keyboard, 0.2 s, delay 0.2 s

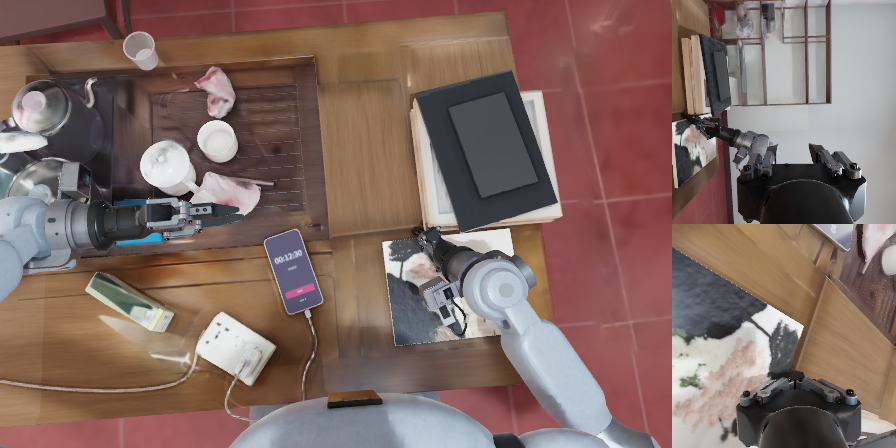R 156 1129 235, -32 81 49, -44 -59 68, 0. L -143 779 187, 100 -1 8, -1 -100 0, 43. Camera 1139, 0 98 22, 100 0 0

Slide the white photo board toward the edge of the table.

R> d10 s5
